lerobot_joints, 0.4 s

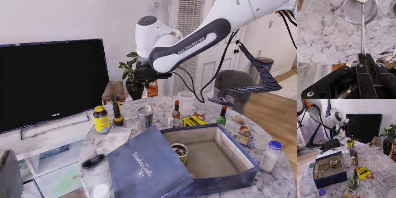R joints 14 43 -4 -73 -29 133 69, 819 91 291, 37 -31 -87, 66 76 0, 9. Camera 265 607 583, 65 -62 -44, -70 -72 -2
{"j1.pos": 13.8, "j2.pos": 43.2, "j3.pos": -3.5, "j4.pos": -73.4, "j5.pos": -28.8, "j6.pos": 132.8, "j7.pos": 69.0, "grip.pos": 10}

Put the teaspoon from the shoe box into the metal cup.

{"j1.pos": 14.1, "j2.pos": 44.8, "j3.pos": -3.2, "j4.pos": -70.9, "j5.pos": -28.4, "j6.pos": 132.0, "j7.pos": 67.4, "grip.pos": 0}
